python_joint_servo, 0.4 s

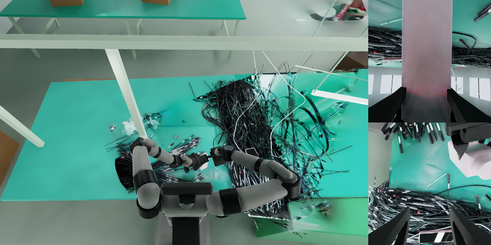R joints -99 75 -107 -132 6 28 -57, 268 -197 281, 0 1 -100, 97 25 0, 46. L joints -73 10 -121 -90 -101 20 -17, 334 -136 148, 35 -73 -59, 90 44 0, 37. Camera -189 27 1374, 56 -3 -83, -2 -100 2
right.servo_j([-1.733, 1.308, -1.876, -2.303, 0.112, 0.495, -0.988])
right.gripper.move(0.046)
left.servo_j([-1.281, 0.181, -2.110, -1.576, -1.766, 0.347, -0.303])
left.gripper.move(0.037)

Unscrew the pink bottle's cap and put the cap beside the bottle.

right.servo_j([-1.738, 1.302, -1.892, -2.304, 0.113, 0.503, -0.973])
right.gripper.move(0.048)
left.servo_j([-1.217, 0.074, -2.061, -1.453, -1.964, 0.272, -0.038])
left.gripper.move(0.026)
